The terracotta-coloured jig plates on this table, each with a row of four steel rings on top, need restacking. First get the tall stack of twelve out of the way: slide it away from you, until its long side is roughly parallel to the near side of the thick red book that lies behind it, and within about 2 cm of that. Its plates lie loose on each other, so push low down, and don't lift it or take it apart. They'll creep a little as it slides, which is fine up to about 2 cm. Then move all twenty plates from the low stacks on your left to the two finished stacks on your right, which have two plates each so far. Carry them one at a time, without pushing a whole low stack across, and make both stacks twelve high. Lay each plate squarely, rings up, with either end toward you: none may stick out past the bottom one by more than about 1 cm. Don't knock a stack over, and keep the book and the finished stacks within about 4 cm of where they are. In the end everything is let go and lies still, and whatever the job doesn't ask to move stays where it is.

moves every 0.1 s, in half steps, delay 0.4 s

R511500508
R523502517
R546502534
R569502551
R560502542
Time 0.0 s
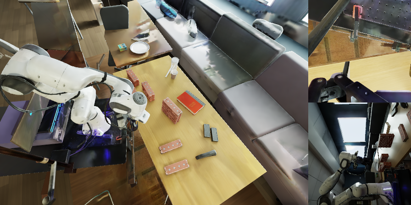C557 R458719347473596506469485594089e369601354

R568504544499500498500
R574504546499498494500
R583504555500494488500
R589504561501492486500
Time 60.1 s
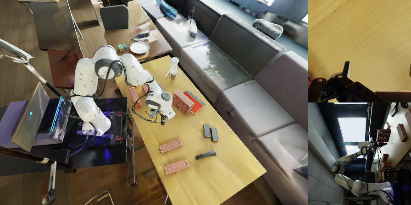C557 R518767379500600500519500598089e439616385

R451482580502542499500e458480512
R451484580500542500500
R451484577501540502500
R451486580501540502500
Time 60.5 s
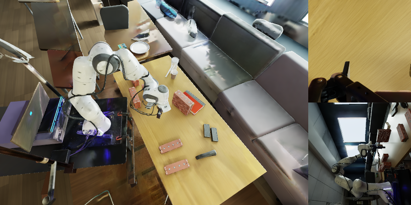C557 R512766392500600499537501593089e434615391

R451486580501540502500
R450486578501540502500
R451488580501540502500
R449490581499538503500
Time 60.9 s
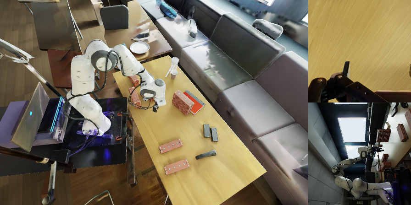C557 R508765404500600500552500585089e430615394

R453492581499538503500
R454494583499536503500
R457496583499536503500
R461500581497534504500
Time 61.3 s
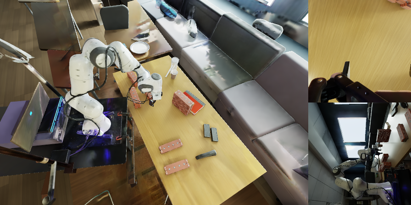C557 R503765417501600500567499574089e425615399

R461504581498532505500
R463506582497530506500
R465506581497528506500
R465508581496524505500
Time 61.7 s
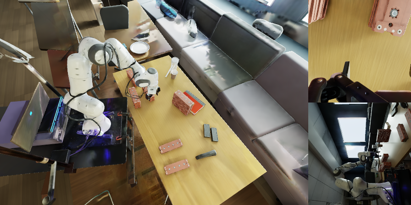C557 R497764431502600501578498563089e420615403

R468508578496520505500
R473508558496516505500
R476508548496512505500
R480506538496508505500
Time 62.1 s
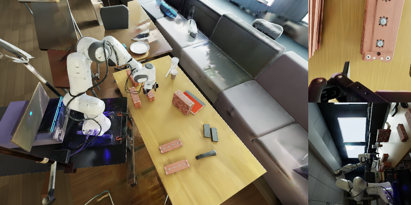C557 R491765444502600502585498552089e417617408

R480506534497506506500
R481504531497506506500
R482504529497506506500
R481504524498506505500
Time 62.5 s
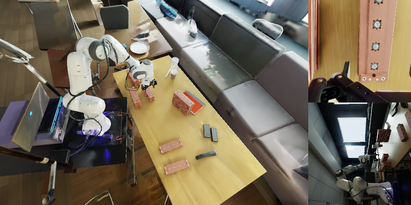C557 R488766454502600501588497547089e414619412

R482506521498504505500
R481506520498504505500
R481506520496504505500
R482506517496504505500
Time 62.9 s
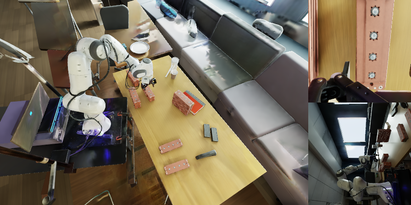C557 R487767459502600501588498547089e413621415

R483504511496504505500e499504503
R485502506496504505500
R489500501496504505500
R492498498496504505500
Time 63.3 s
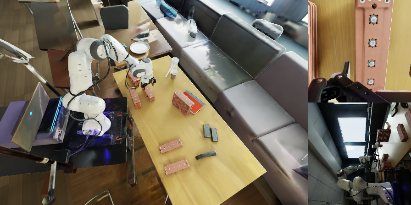C557 R486768462502600501588498547089e413622416

R494498497496504505500
R495498496
R498498497
R498498497
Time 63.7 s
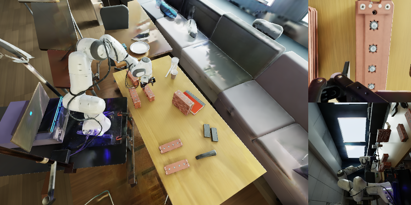C557 R485768463502600501589498546089e412623416

hold
hold
hold
hold
